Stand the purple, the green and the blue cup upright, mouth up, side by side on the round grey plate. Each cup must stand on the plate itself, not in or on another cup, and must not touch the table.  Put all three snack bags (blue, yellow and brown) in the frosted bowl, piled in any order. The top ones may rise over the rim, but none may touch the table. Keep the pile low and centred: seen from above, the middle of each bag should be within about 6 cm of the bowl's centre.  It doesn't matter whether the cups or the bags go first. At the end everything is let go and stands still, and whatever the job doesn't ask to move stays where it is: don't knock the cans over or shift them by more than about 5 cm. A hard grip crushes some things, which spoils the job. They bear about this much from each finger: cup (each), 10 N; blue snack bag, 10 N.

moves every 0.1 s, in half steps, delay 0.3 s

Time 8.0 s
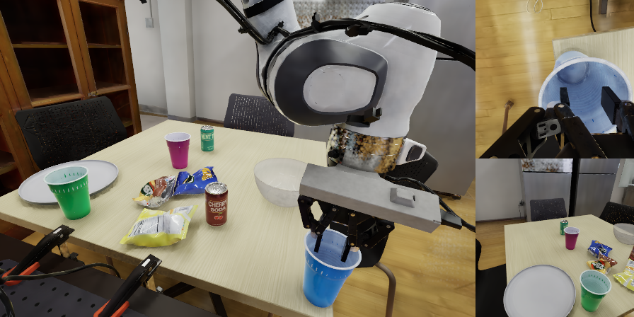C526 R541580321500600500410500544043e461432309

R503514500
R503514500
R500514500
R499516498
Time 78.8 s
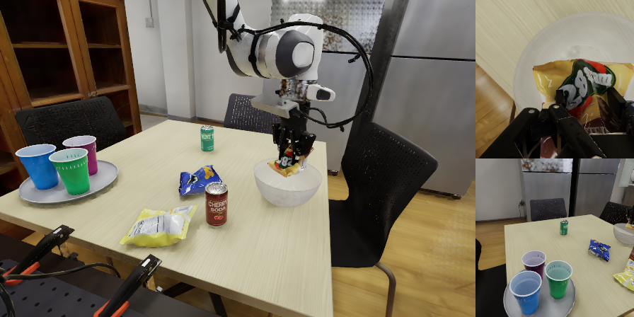C526 R539575394502600496447504585047e463448328

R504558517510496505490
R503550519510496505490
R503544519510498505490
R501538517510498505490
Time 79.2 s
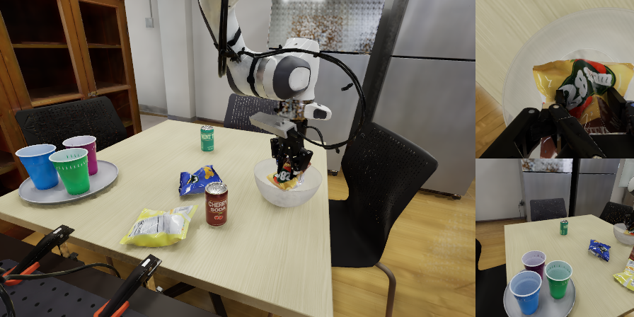C526 R539586394502600496447504585047e465454331

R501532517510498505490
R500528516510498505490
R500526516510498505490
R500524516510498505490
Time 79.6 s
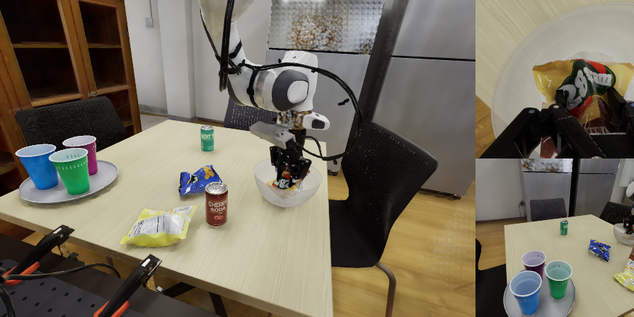C526 R539592395502600496447504585047e467458333

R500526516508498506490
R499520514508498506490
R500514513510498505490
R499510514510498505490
